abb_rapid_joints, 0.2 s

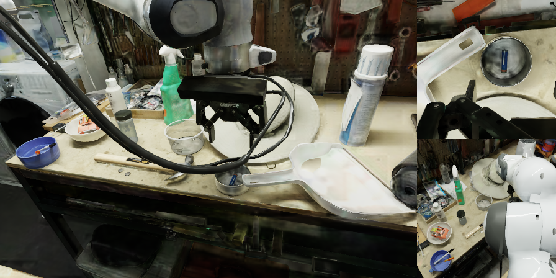R joints -42 24 -9 -96 2 121 -46, 424 -508 117, -5 -2 -100, 9 100 -3, 88. Camera -16 -611 441, 78 28 -56, 28 -96 -8
MoveAbsJ [-41.8,23.7,-8.6,-96.4,1.5,120.6,-45.8], vmax, fine, tool0;
g_MoveTo 88.0;

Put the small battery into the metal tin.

Stop;
